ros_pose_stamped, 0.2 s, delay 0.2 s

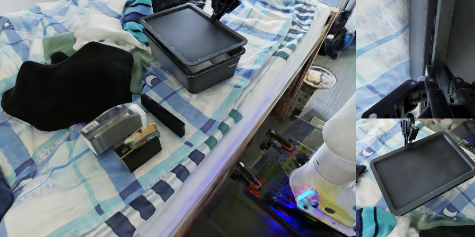R 589 -192 145, 32 30 -90, 22 90 38, 17. Camera 76 495 563, 48 -43 -76, -70 -71 -3
pose: {position: {x: 0.5889, y: -0.1916, z: 0.1453}, orientation: {x: 0.139, y: 0.965, z: 0.175, w: 0.140}}
gripper: {position: 0.0171}

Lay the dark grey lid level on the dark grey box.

pose: {position: {x: 0.5870, y: -0.1919, z: 0.1448}, orientation: {x: 0.140, y: 0.965, z: 0.174, w: 0.139}}
gripper: {position: 0.0000}
